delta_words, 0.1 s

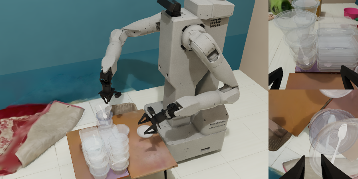R -185 1189 1590, 0 100 0, -50 0 -87, 25. L 49 1145 1275, -87 37 -34, -36 1 93, 89. Camera 1408, 0 56 83, 100 0 0

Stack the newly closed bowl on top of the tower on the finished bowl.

R right 2 up 20 away 3 tipaway 1 open 4 L right 0 tipaway 0
